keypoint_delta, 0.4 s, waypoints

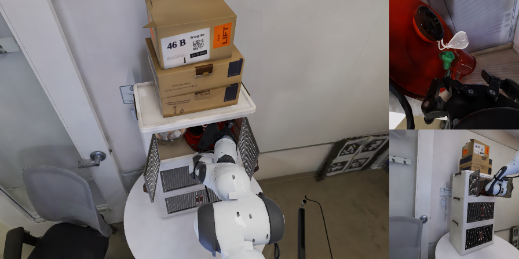R 148 861 830, 10 38 92, 38 -87 31, 87. Camera 1492, 0 73 68, 100 0 0

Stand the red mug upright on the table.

R502506521463477514541524486
